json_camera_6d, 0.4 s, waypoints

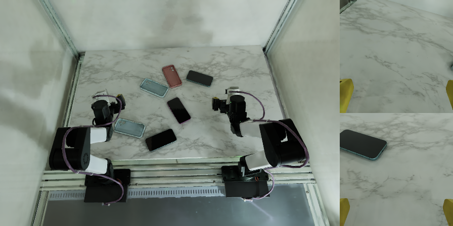R 281 -71 1045, -3 -55 83, 100 -5 1, 93. L -298 -68 1038, -12 -63 77, 96 -28 -8, 93. Camera 985, -2 -46 -89
{"right": {"position": [0.281, -0.071, 1.045], "rotation": [-0.037, -0.834, -0.550, 0.999, -0.047, 0.005], "gripper": 0.093}, "left": {"position": [-0.298, -0.068, 1.038], "rotation": [-0.268, -0.724, -0.636, 0.956, -0.280, -0.083], "gripper": 0.093}}

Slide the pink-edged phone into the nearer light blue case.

{"right": {"position": [0.170, -0.014, 1.031], "rotation": [-0.186, -0.887, -0.423, 0.964, -0.249, 0.097], "gripper": 0.093}, "left": {"position": [-0.281, -0.036, 1.060], "rotation": [-0.593, -0.791, -0.149, 0.805, -0.575, -0.149], "gripper": 0.093}}
